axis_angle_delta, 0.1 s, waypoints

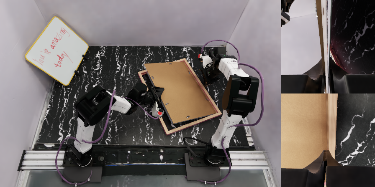R 405 -340 71, 28 15 -95, 36 -93 -4, 0. L 347 -87 91, 32 -90 -31, -11 29 -95, 5. Camera -189 33 957, 51 0 -86, 0 -100 0

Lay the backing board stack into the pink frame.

right position: 0.5 -0.2 -0.9; rotation: -0.77 0.13 -0.62 2.0
left position: -0.1 0.0 -0.3; rotation: 0.12 -0.36 -0.93 0.9; gripper: 0.0
